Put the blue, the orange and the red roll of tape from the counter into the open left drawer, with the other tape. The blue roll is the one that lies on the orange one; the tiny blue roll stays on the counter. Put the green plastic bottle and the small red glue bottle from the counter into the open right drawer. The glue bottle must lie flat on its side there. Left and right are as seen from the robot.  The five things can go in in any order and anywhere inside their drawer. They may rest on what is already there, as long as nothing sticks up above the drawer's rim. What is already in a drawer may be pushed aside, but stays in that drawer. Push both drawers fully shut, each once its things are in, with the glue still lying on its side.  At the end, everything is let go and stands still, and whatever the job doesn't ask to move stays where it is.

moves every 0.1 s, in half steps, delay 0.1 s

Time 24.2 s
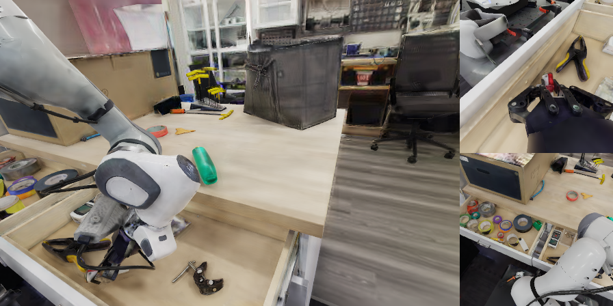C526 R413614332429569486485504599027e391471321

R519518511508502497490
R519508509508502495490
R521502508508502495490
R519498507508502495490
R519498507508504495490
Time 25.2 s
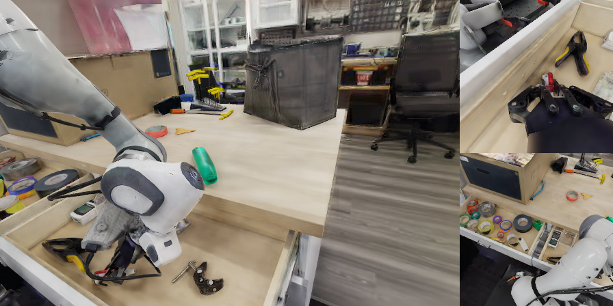C526 R416617334430571490486499599027e393474322

hold
R498496500
R498498500
R498498500
R498498500
R498498500
R498498500
R498498500
R498498498
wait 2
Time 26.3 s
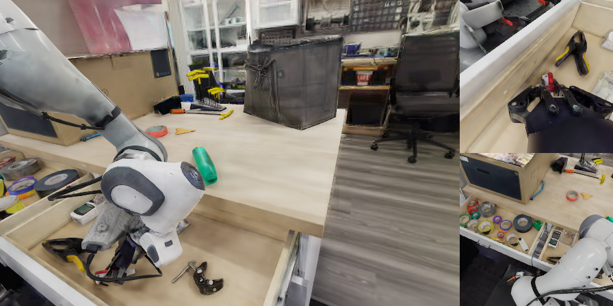C526 R416617334430571490485499599027e393474322

hold
R498498498498500500524
R496498500498500500524
R496498500498500500524
R496498500500500500515
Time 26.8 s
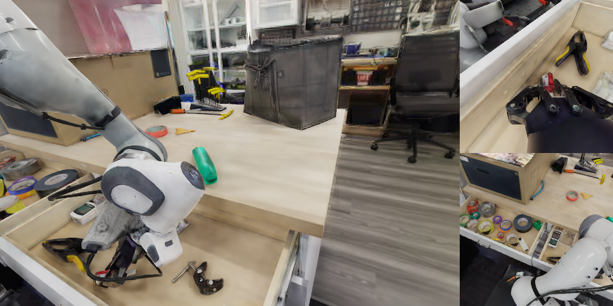C526 R416617334430571490485500599045e393474322

R498498498500502500506
R498498498
hold
hold
hold
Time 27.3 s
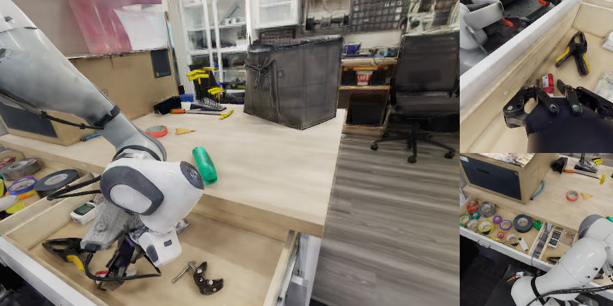C526 R415617334430571490485500599051e392473322

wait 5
R502486500
R502470500
R504426500502492498524
R504386502506484496524
R520352521513462491520
R535332539521444486510
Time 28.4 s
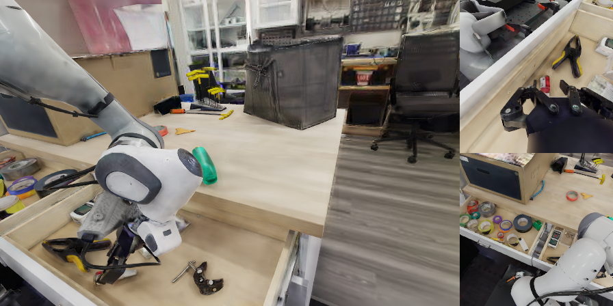C526 R417609335432573490483497598068e389468320

R560348570531426482500
R579374592534414479500
R595406605536406477500
R605428610534404477500
R613444611534402477500
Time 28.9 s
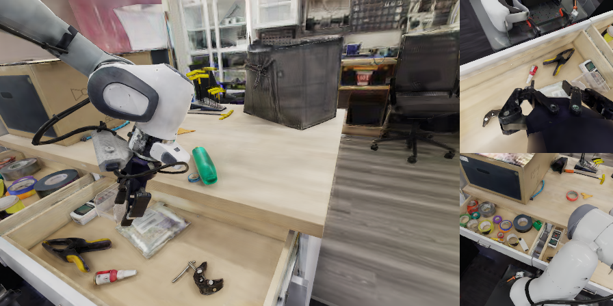C526 R432581353454586480436483575074e378454317

R619452613536402475500
R624452617536402475500
R626452621536402475500
R628452624534404475500
R630454628534406475500
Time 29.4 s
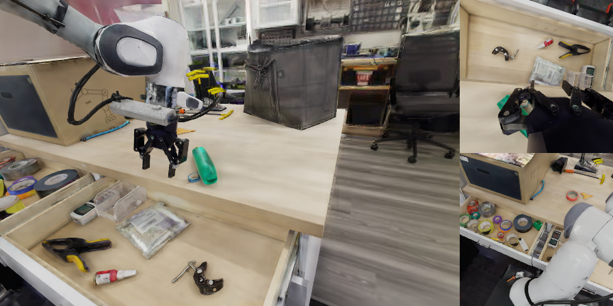C526 R451568375482597485404485522074e377455319

R624466619528418478500
R617476609525428482500
R597512587517444487500
R582542572513454489500
R560560549507464491500
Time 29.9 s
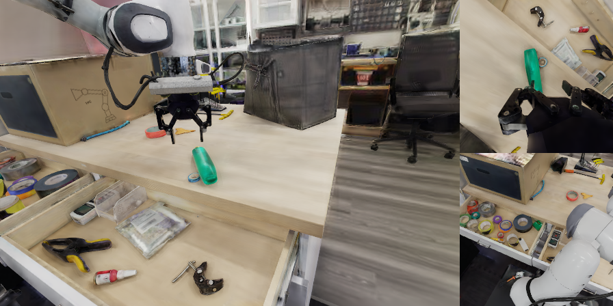C526 R466560392496600497402496483074e380459320

R543566533506472494500
R530550522502480496500
R521532514500486498500
R519518513500490498500
R517512513500490498500
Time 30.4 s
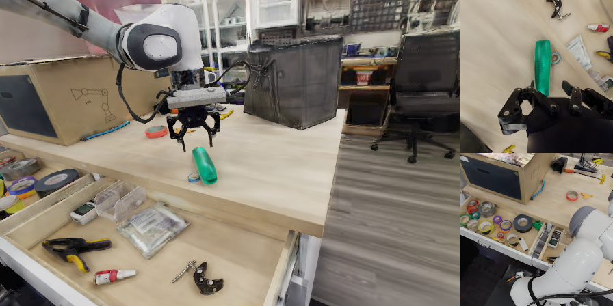C526 R471567396499600501404499473074e384464323

R517514511498490498500
R515516509498490498500
R513516507498492498500
R510514505
R506508504
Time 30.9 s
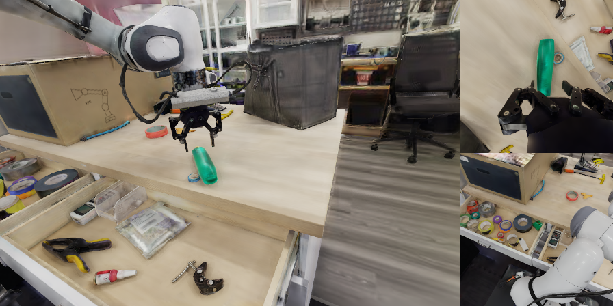C526 R472568397500600500405500470074e385465323

R502502502
hold
R498496500
R496496498
R496498496
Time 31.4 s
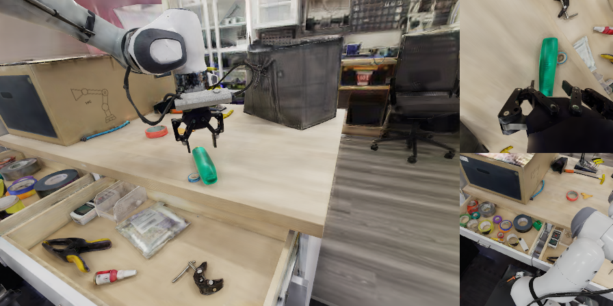C526 R473569398501600500405501469074e386467324

R496498496
R496498496
R496498496
R496498496
R496498496
R496510496
R498520498
R498542498
R498562498
R500566498
R502562502
R504550504
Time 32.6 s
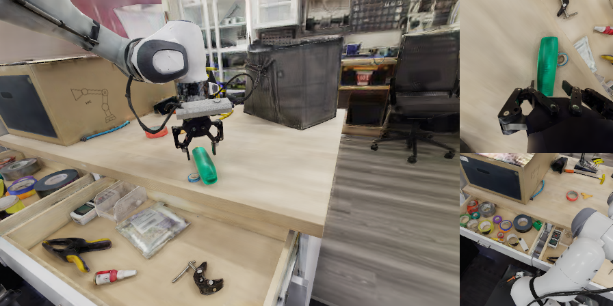C526 R472576397499600499405498469074e387469325

R504538504
R504524504
R504514504
R504510504504500498460
R504508504504500498460
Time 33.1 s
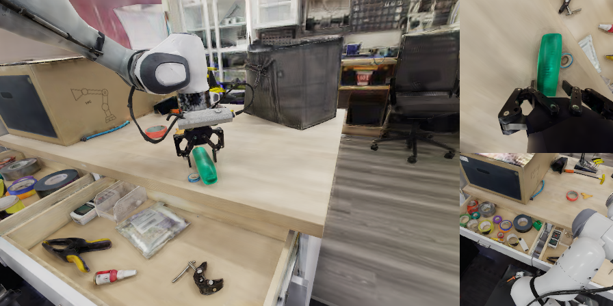C526 R472581396499600498405498469070e388471326

R504508504504500498460
R502508504504500498460
R500506502502500500460
R500504502502500500460
R498490500502500500460
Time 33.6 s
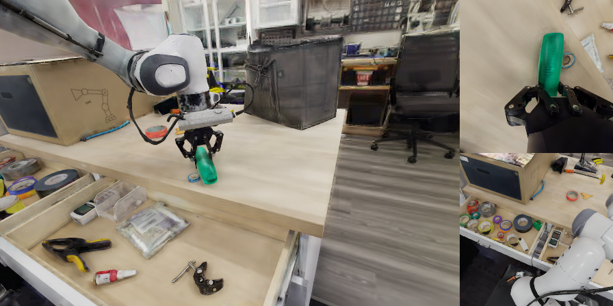C526 R472581397500600499405500469043e388471325

R498474500502500500460
R491442493502496500490
R485410487500490500490
R459406459500482502490
R430416431498476502490
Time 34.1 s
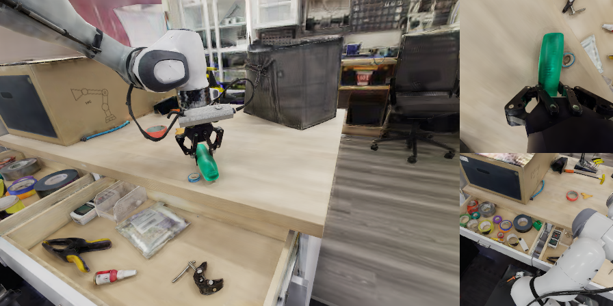C526 R473577397501600501406502466043e386468324

R395448394496466504490
R371472368496458502490
R356490351498452500490
R347496343498450500490
R349502343498450498490
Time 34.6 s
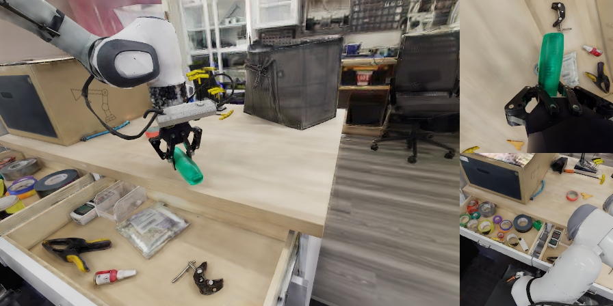C526 R458574381499600501417500445043e378453314

R356506349500452498490
R382532377500456498490
R408558403500462498490
R445580440500474496490
R473596468500482498490
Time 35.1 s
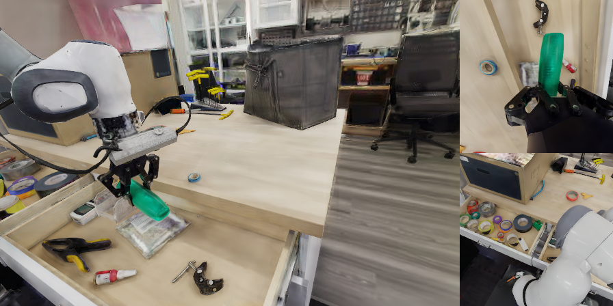C526 R434585358499600500437499422043e369443305

R495602488500490498490
R510610499
R516604503
R520596504
R527574508
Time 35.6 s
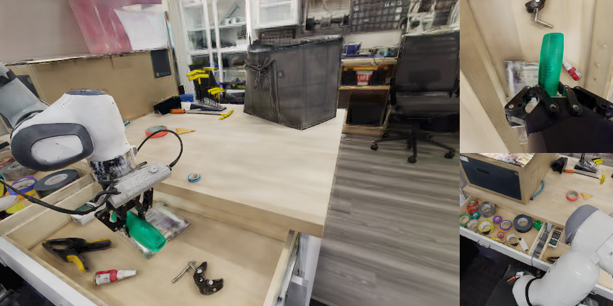C526 R430606355499600500441500420043e376449310

R531556510
R533538509
R533528509
R531516508
R529506506
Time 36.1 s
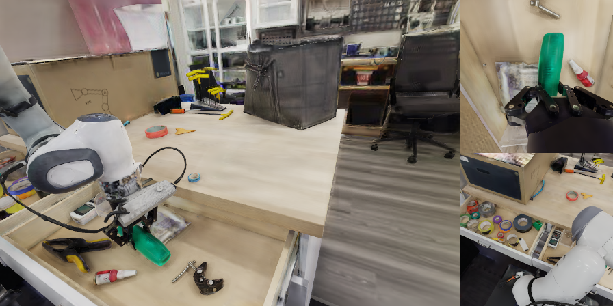C526 R430615356499600501441500419043e382456314

R526498504
R526496502
R526494502
R522496500
R514498497
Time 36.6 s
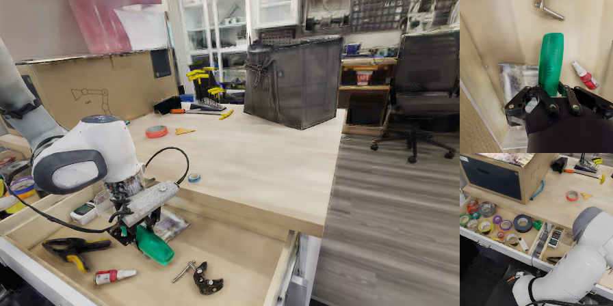C526 R433615357500600501441501419043e383457315

R504500496
R498500496
R496500498
R496498500
hold
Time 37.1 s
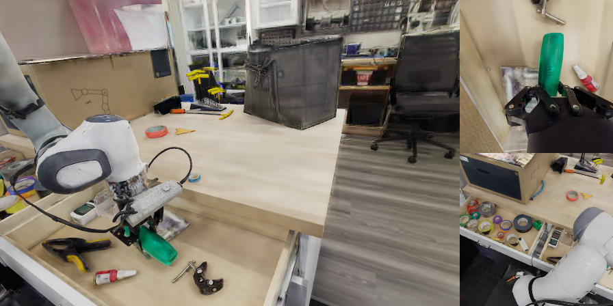C526 R434615357500600500441500419043e383457315

hold
hold
hold
hold
hold
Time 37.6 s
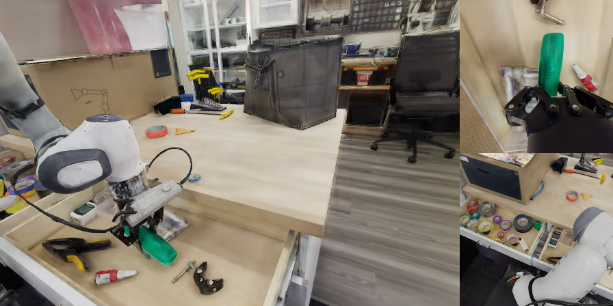C526 R434615357500600500440500420043e383457315

R498498502500500500518
R498498500500500500518
R498498500500500500518
R498498500500500500511
hold
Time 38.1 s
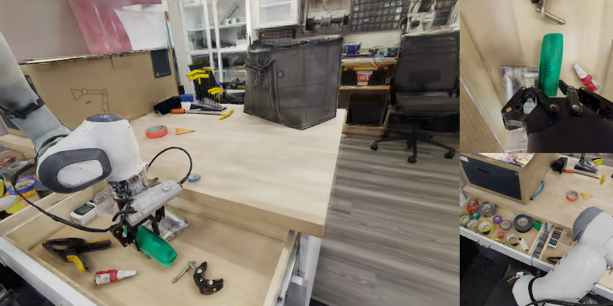C526 R434615357500600500440500420060e383457315

hold
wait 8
R500484498
R500468498
R498424498
R496386498502502502500
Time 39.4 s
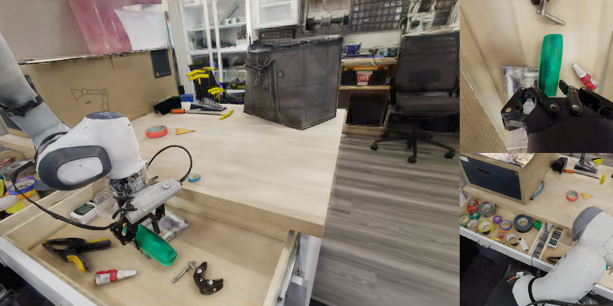C526 R434612357500600499441499420061e380454313

R487346511504502504500
R476322524508502505500
R456326558511504509482
R442340583511502509482
R429382614513502511486
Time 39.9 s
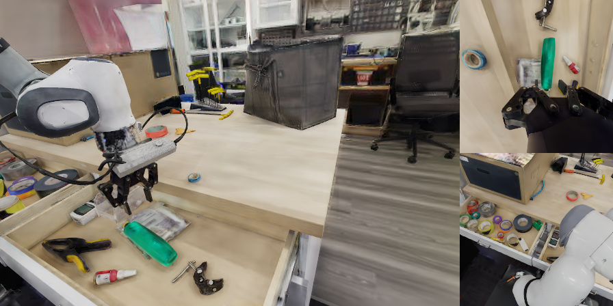C526 R431582365497600502439499421047e368443306

R425418640513504513500
R426454662513504513500
R432476676511504515500
R442488685511504515500
R451496692511506517500
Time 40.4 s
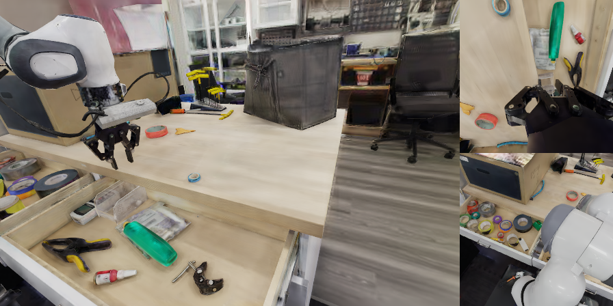C526 R417568388492599508438501421042e360439306

R462500700513506517500
R470502705514506519500
R478502708514506519500
R483502712514506519500
R489502716512506519500
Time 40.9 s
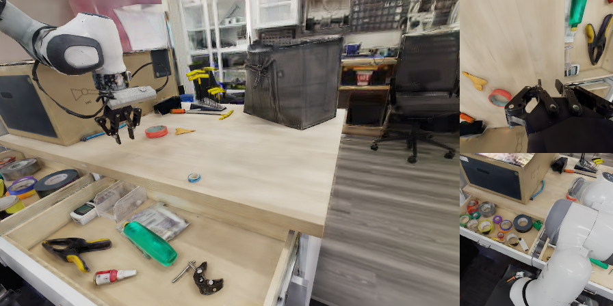C526 R406563424484598515436501423042e365449320

R493504717512506519500
R499508711511506517500
R504512702511504515500
R509540668509504513500
R515566635509504509500
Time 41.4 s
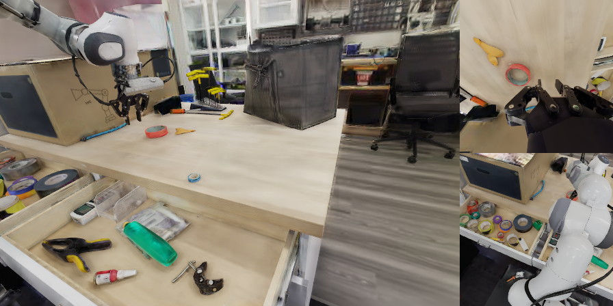C526 R402559454478596519435500424042e370464334

R521580591507504508500
R525580558504504506500
R525558536504502504500
R522536526
R518522521
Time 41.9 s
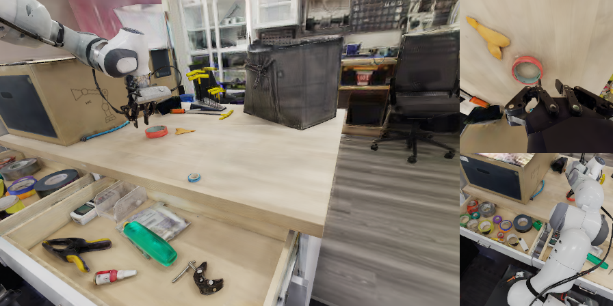C526 R402568466475594522434499425042e372480344

R515518517
R513520513
R513522513
R511522511
R507516509
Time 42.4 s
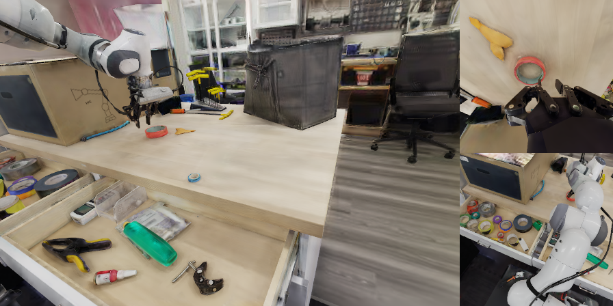C526 R403569467475594522433500425042e373483345

R505508508
R502500504
R500494500
R500494498
R500496496
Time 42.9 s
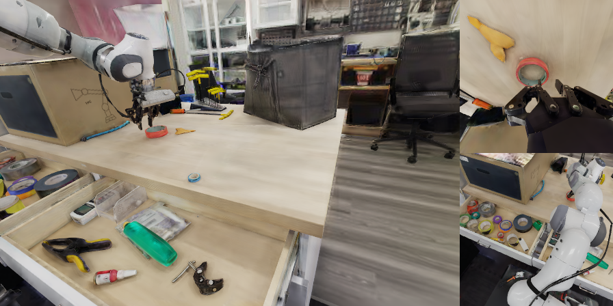C526 R404570469474594523433500426042e373485346

R500498494
R500498494
R500498494
R498500494
R498500494
R498500494
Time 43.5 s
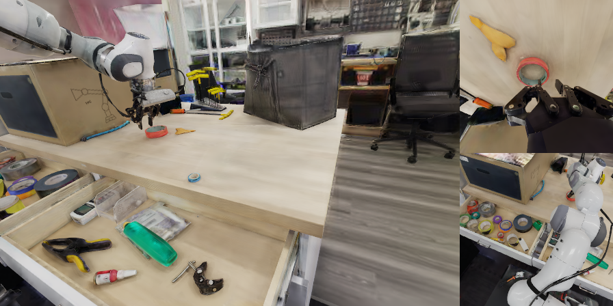C526 R404570469474594523434500425042e374486346

R498500494
R500514500
R502530504
R504544506
R505558508
R507558508
R509554511
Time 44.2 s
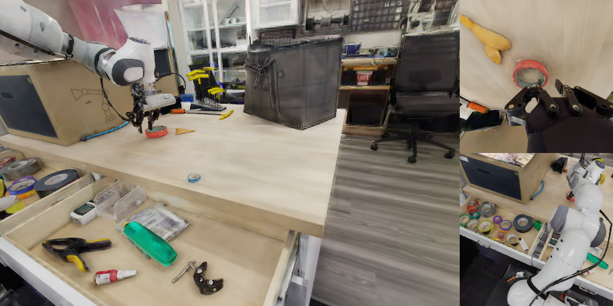C526 R403575467473594521434498425042e374487346

R511536513
R511522515504504498500
R511510515504504498460
R509506517504502496460
R509506517504502496461
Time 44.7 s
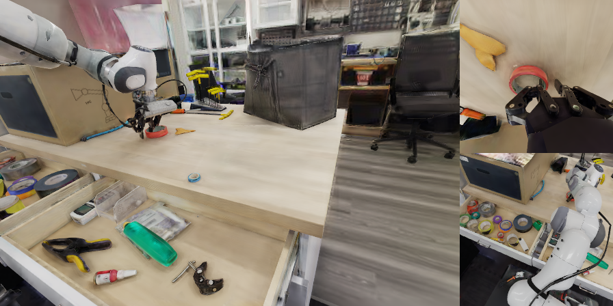C526 R403580467473594521434498425029e374489347

R509506517504502496472
R507506515504502498482
R505508514502502498490
R505508510502502498490
R503508508502502498490
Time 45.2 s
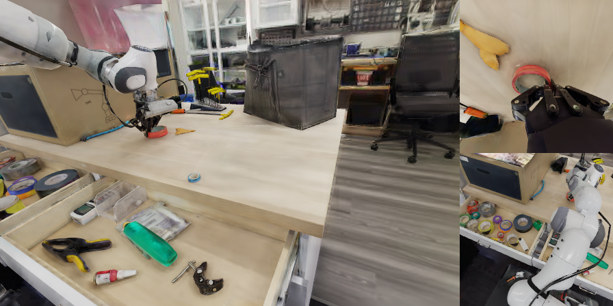C526 R404580468474594523434500425010e374490347

R500508504
R500506500
R500506498
R500506498
R500506498
R500506498
R500506498
R500506498
R500492498
R500476498
R493444492
R487410485498500502490
R457404461498498502490
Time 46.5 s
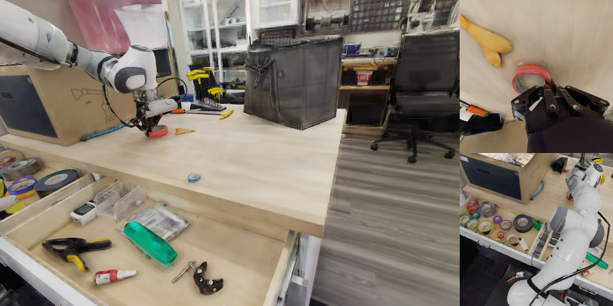C526 R405579470475594524434501425010e374489347

R427408434496496502490
R385434395494494504490
R355456367494492504490
R339472342494492504490
R331484321494490504490
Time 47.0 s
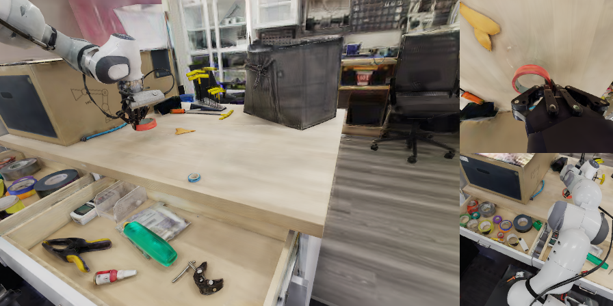C526 R392569465475594525436503423010e370474341

R330494305492488503490
R332500297492486503491
R340496302496486500491
R347486311498486498491
R353482317498486498491
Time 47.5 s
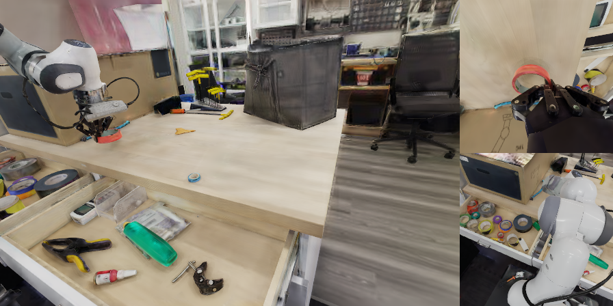C526 R362572443471593521441500419010e360453329

R356482321500484496491
R360486322500486496491
R364490326500486494491
R372506329499486492491
R379522335499486492491
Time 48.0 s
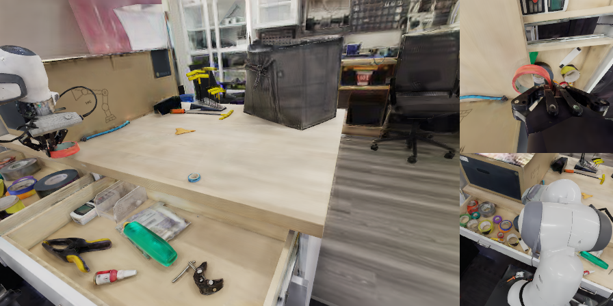C526 R333573419467593518447498415010e349441317

R396562352501488492490
R414594370501488492491
R448618400499488492491
R470630428500490494490
R489624457500492498491
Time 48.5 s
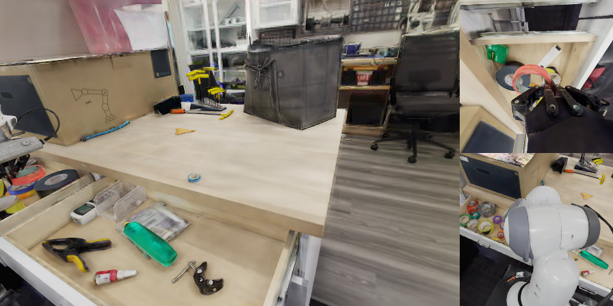C526 R313590398470594517453501412010e344442319

R496614474500494502491
R497600486
R500588496
R504568502
R506554502
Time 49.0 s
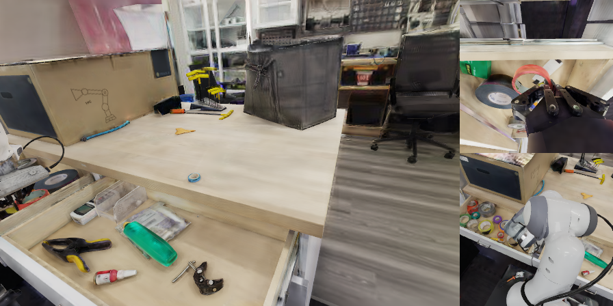C526 R313609394470594516453500412010e352454334

R506536502
R506526502
R504510500
hold
R504490498502494500491
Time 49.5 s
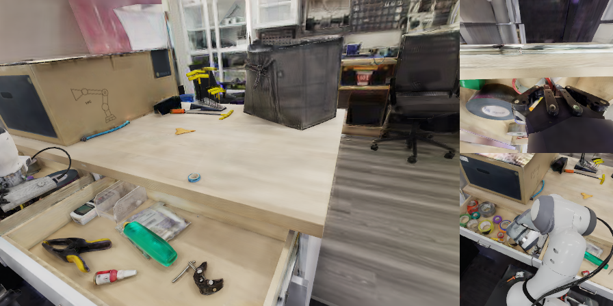C526 R313617395470594516453500412010e356463340

R504488498500494500491
R504488496500494500491
R502488494
R502488494
R502488494
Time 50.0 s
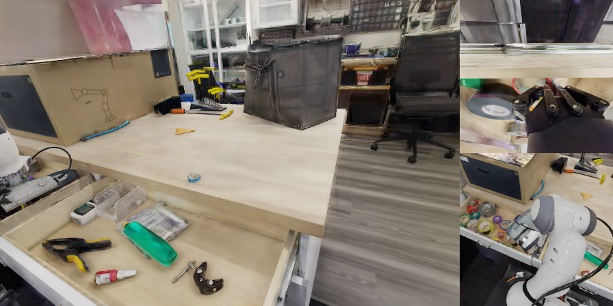C526 R314617395470594516454501411010e356463340

R502490494
R502490494
R502492494
R501496492
R501498492
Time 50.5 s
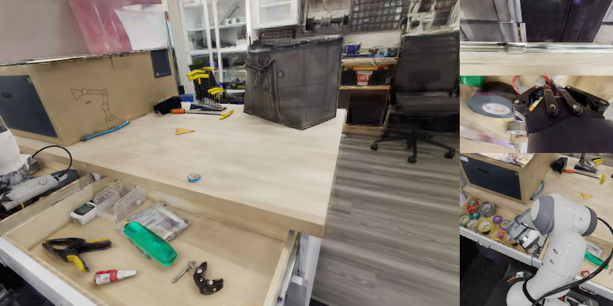C526 R314616395469594516455500411010e356462339

R500500494
hold
hold
hold
hold
R500500502500502500520
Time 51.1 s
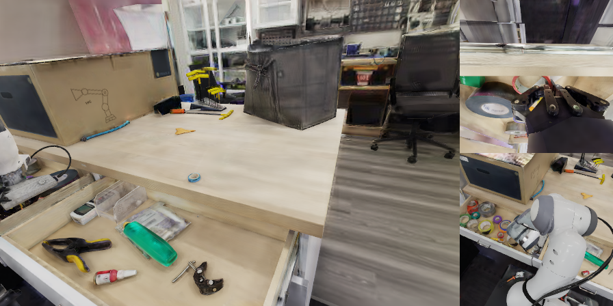C526 R314616394469594515456500410010e356461339

R500500502500502500520
R500500502500502500519
R500500502500502500509
hold
hold
